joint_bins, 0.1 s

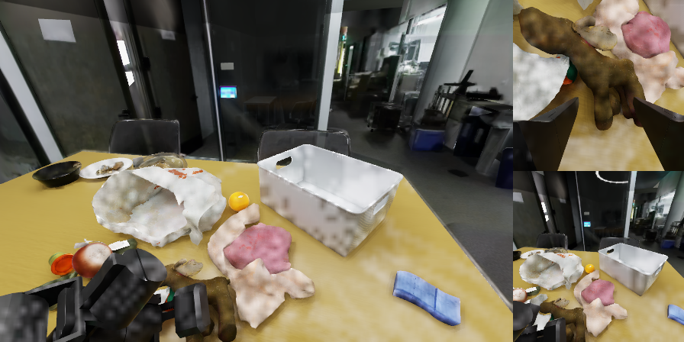R joints -31 61 52 -44 -17 -54, 269 -101 79, 65 -4 -76, 36 -86 35, 67. Camera 118 -322 480, 82 33 -46, 36 -93 -3

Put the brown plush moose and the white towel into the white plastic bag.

127 130 124 133 128 127 151
